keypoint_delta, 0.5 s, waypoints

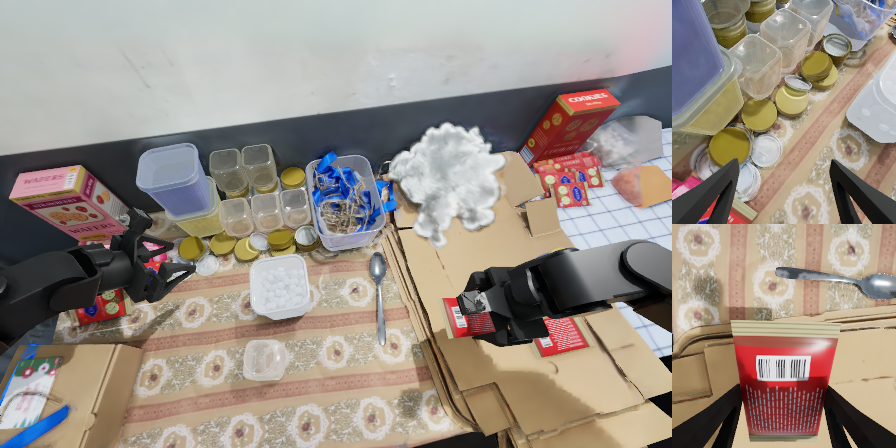R 227 504 117, -36 93 -2, -13 -3 99, 62. L -289 504 221, 49 71 51, 75 -5 -66, 70. Base. Camera 629, 0 86 50, 100 0 0

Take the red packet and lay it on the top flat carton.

R522544461588516515580518503 L470540533471523512466513492 B500500500
